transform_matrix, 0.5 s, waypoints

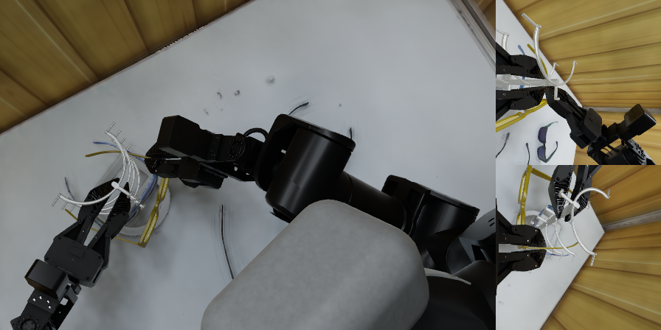R 400 79 158, 48 56 -67, 74 -67 -3, 2. L 373 143 193, 57 -78 -25, -82 -57 -6, 12. Camera 159 23 1115, 15 -9 -98, -49 -87 0
right matrix: 0.472 0.740 0.480 0.400 0.482 -0.672 0.562 0.079 0.738 -0.033 -0.674 0.158; gripper: 0.002
left matrix: 0.095 -0.816 0.570 0.373 -0.241 -0.574 -0.782 0.143 0.966 -0.063 -0.251 0.193; gripper: 0.012

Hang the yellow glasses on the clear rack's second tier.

right matrix: 0.602 0.483 0.636 0.412 0.300 -0.875 0.381 0.085 0.740 -0.038 -0.671 0.154; gripper: 0.000
left matrix: 0.092 -0.818 0.568 0.372 -0.245 -0.572 -0.783 0.144 0.965 -0.067 -0.253 0.192; gripper: 0.006
